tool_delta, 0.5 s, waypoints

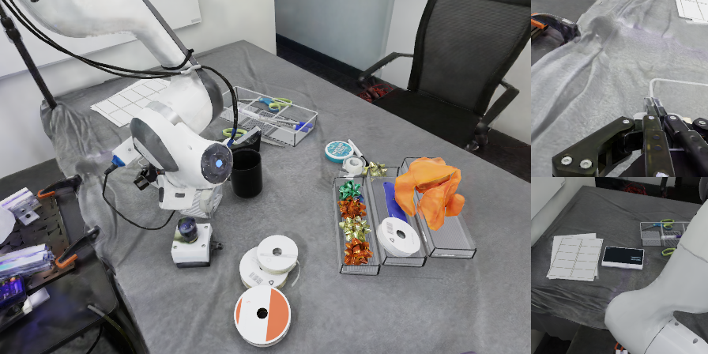R -325 531 626, -65 50 57, 60 -12 79, 3. Camera 611, -4 68 74, 100 6 0

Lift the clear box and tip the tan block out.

R555536504501472500497
